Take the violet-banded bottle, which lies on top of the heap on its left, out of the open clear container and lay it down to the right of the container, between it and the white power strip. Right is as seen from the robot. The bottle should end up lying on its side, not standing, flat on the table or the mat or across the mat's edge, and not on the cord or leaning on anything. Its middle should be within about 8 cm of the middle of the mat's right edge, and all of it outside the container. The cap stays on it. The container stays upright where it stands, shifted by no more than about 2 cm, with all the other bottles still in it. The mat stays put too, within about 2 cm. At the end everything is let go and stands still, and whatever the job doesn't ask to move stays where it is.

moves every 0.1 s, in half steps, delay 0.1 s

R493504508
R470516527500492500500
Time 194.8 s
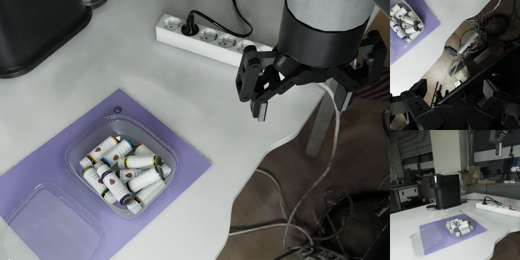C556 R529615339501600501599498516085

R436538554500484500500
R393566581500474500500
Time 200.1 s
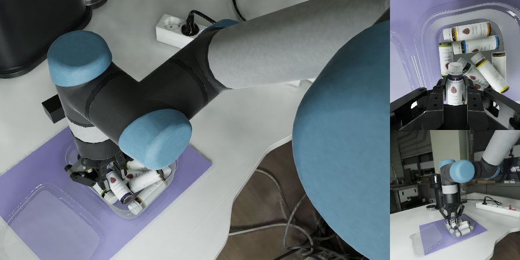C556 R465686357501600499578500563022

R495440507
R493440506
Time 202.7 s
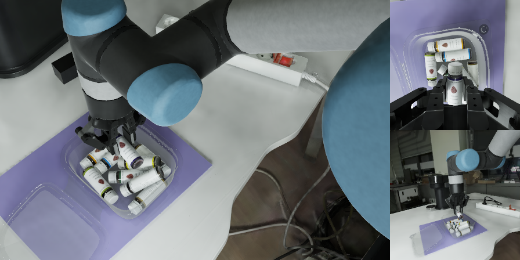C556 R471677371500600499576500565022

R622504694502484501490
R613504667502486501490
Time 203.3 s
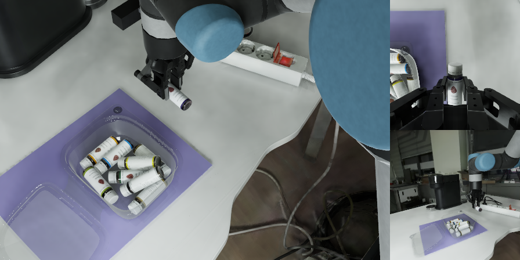C556 R489679399500600500570500571022

R504498512
R502498507
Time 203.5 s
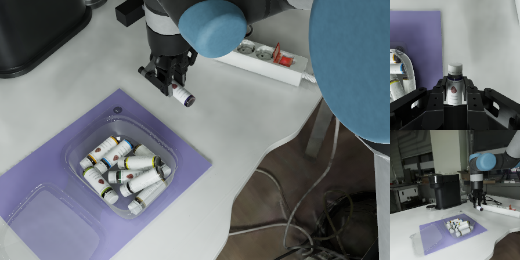C556 R490679400500600499569500572022

R500498504
R499498502
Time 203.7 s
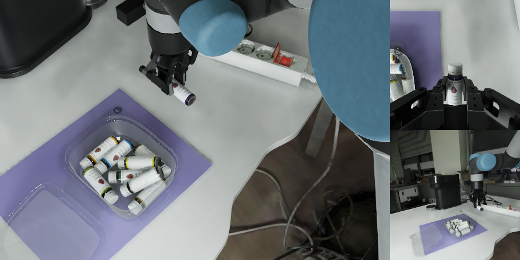C556 R490679401500600499569500572022

hold
hold
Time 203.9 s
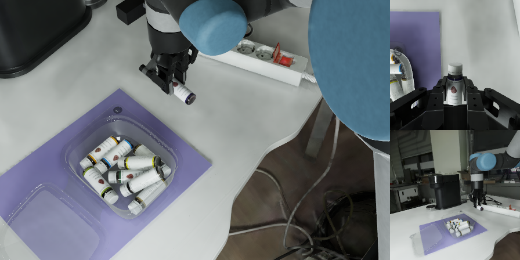C556 R490678401500600499569500572022

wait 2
R498512499
R498522499
R498534499
R499542497
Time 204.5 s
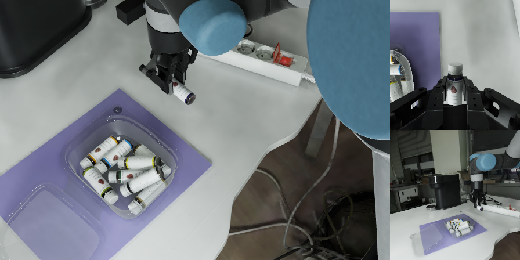C556 R490679402500600500569500572022

R500548496
R501550496
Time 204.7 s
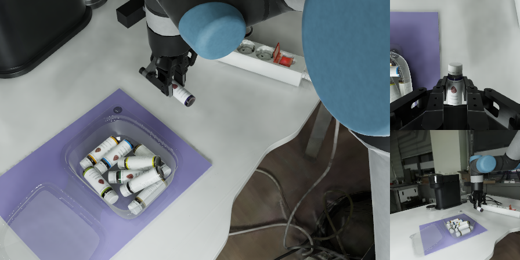C556 R490681402500600500569500572022

R502552494
R502552494
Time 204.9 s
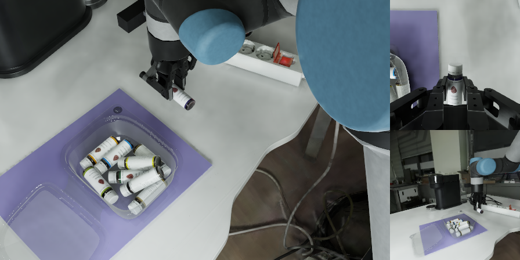C556 R490684402500600500569500572022

R502552494
R502552494
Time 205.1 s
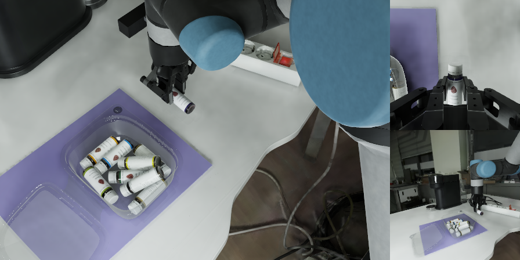C556 R490687402500600500569500572022

R500552496
R500552496
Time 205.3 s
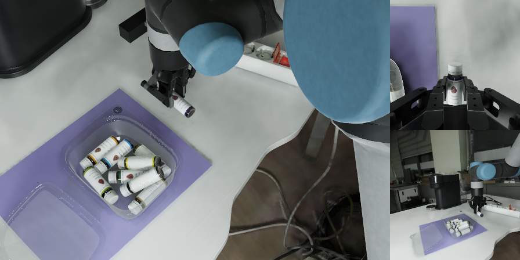C556 R490690402500600500569500572022

R501544496
R502536494
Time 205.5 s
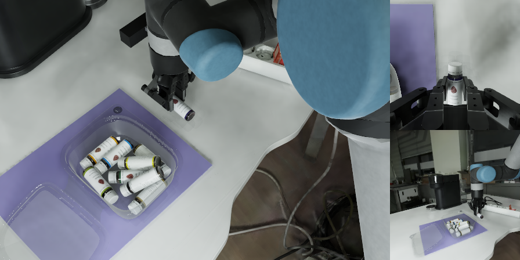C556 R490693402500600500569500572022

R502526494
R502518494
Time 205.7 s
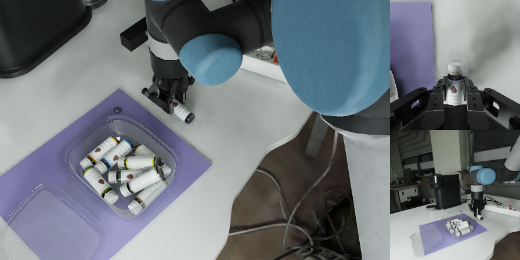C556 R490695402500600500569500572022

R502512494500500500525
R502508494500500500525
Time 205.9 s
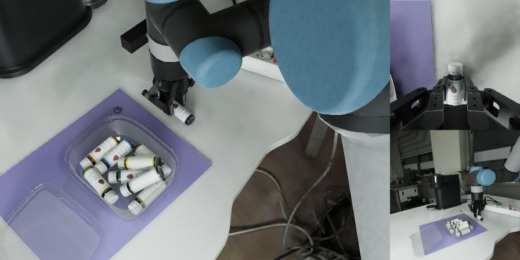C556 R490696402500600500569500572022

R502506494500500500525
R502504494500500500525
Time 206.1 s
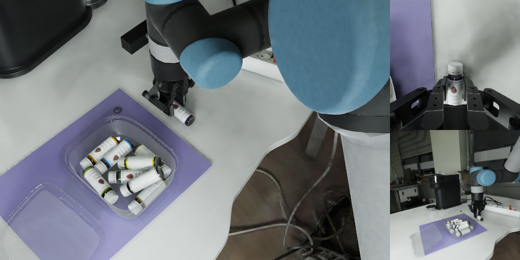C556 R490696402500600500569500572022

R502492494500500500524
R500480496500500500510
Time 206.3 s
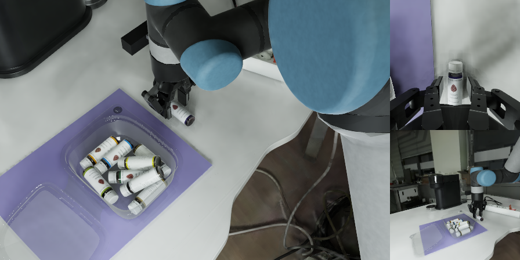C556 R490696401500600500569500572042

R498466499
R497456501
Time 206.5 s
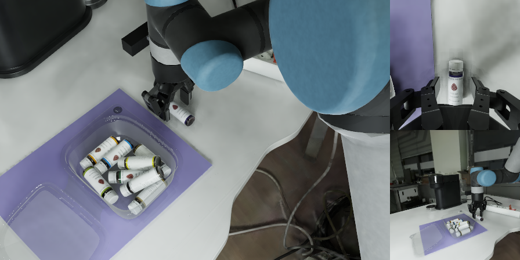C556 R490696401500600500569500572047

R497450501
R497444503
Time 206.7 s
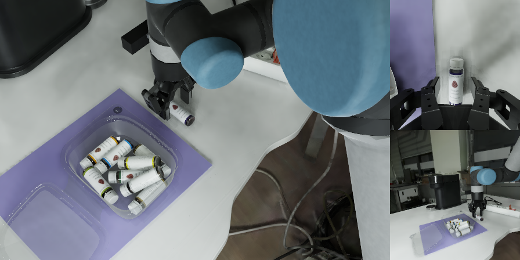C556 R490694401500600499569500572047

R496442505
R495440507
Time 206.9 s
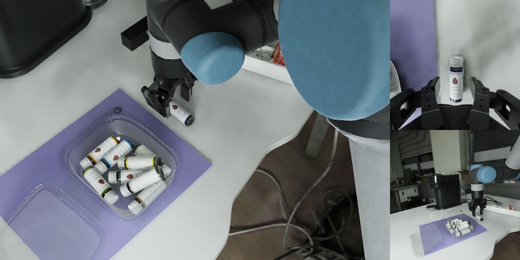C556 R490692400500600499569500572047

R495440507
R495440507
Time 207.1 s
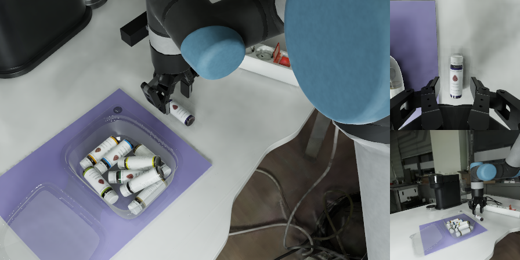C556 R490689400500600499569500572047

R495452507
R495462507
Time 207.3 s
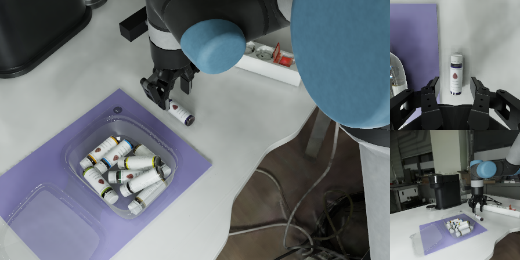C556 R490686400500600499569500572047

R495474507
R495480507
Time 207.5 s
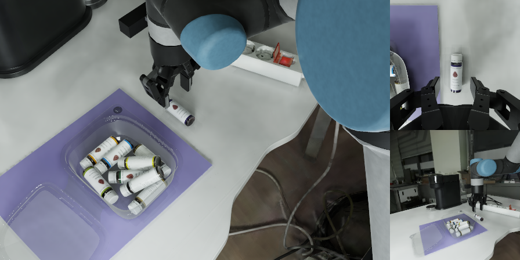C556 R490685400500600499569500572047

R495484507
R495486507
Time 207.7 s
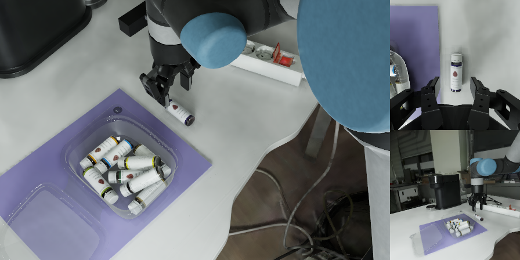C556 R490684400500600499569500572047

R495486507
R496490505
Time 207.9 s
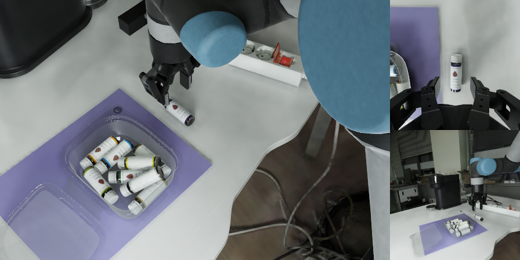C556 R490683401500600499569500572047

R497494503
hold
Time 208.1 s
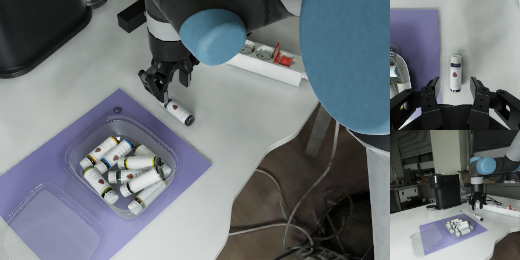C556 R490682401500600500569500572047

hold
hold
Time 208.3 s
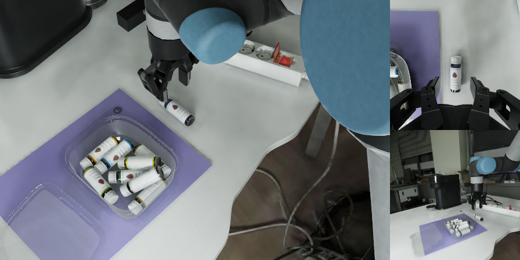C556 R490682401500600500569500572047

R503504499
R503504499
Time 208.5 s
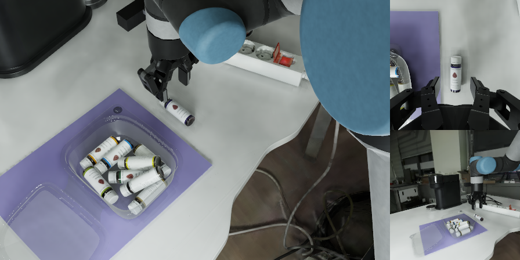C556 R490682401500600500569500572047

R503504499
R503504499
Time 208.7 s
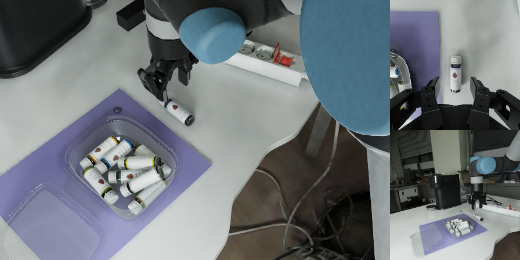C556 R490682401500600500569500572047

R503504499
R503504499
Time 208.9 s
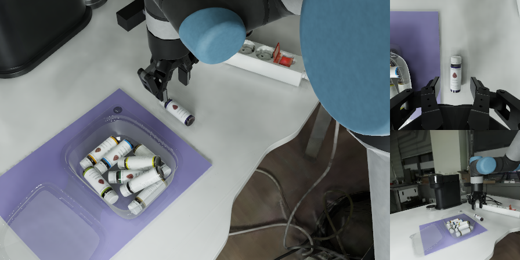C556 R490682401500600500569500572047

R503502499
R503502499
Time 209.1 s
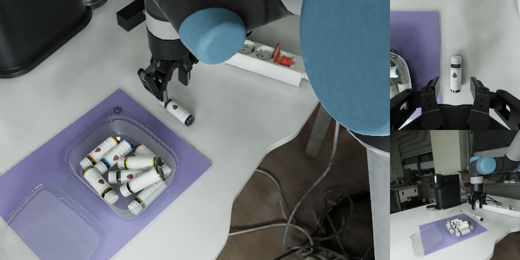C556 R490682401500600500569500572047

hold
hold
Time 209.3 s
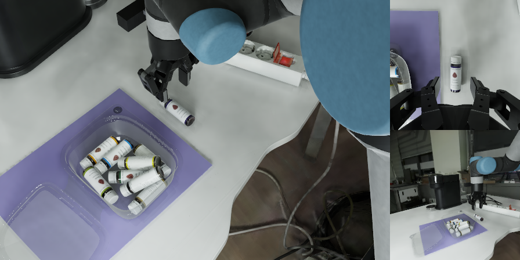C556 R490682401500600500569500572047

hold
hold
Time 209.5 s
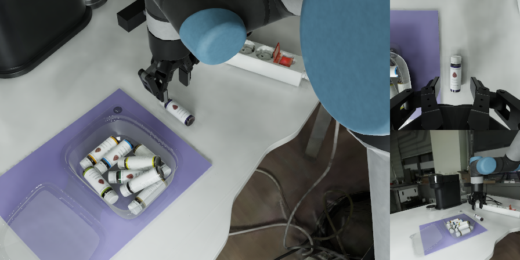C556 R490682401500600500569500572047

done
